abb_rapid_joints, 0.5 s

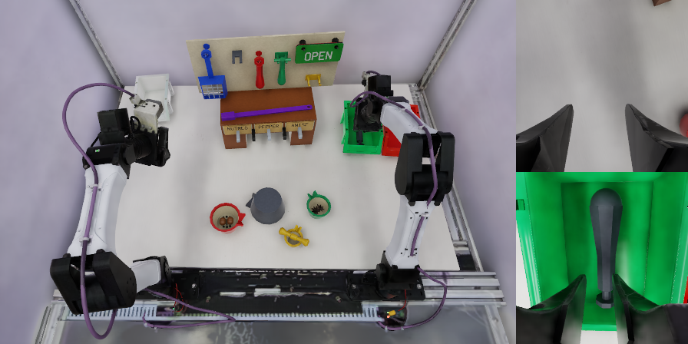R joints 0 120 92 -29 2 5, 499 -298 61, 54 -1 -84, -8 -100 -4, 27. L joints 7 69 64 -41 15 17, 320 311 204, 68 -19 -71, -27 -96 0, 49. Camera -166 14 957, 49 3 -87, 1 -100 -3
T_ROB_R: MoveAbsJ [-0.1,119.9,91.7,-28.8,1.8,5.3], vmax, fine, tool0;
T_ROB_R: g_MoveTo 26.9;
T_ROB_L: MoveAbsJ [7.4,69.1,63.6,-41.1,15.5,16.8], vmax, fine, tool0;
T_ROB_L: g_MoveTo 49.1;

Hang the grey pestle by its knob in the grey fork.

T_ROB_R: MoveAbsJ [0.0,120.8,91.0,-27.5,3.5,4.4], vmax, fine, tool0;
T_ROB_R: g_MoveTo 25.9;
T_ROB_L: g_MoveTo 49.3;
